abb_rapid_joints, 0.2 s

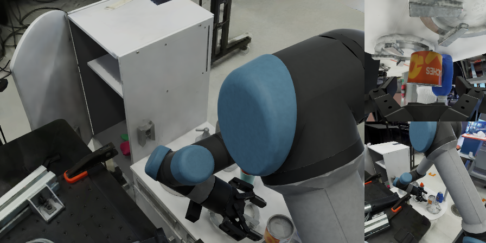R joints -184 -43 101 -96 -127 -26, 427 -45 84, -66 -56 -50, 64 -77 0, 85. Camera 118 403 914, 58 -41 -70, -58 -81 0
MoveAbsJ [-184.0,-42.7,100.6,-96.4,-127.1,-25.7], vmax, fine, tool0;
g_MoveTo 84.6;

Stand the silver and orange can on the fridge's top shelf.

MoveAbsJ [-184.9,-42.3,102.8,-99.3,-127.9,-26.4], vmax, fine, tool0;
g_MoveTo 84.8;
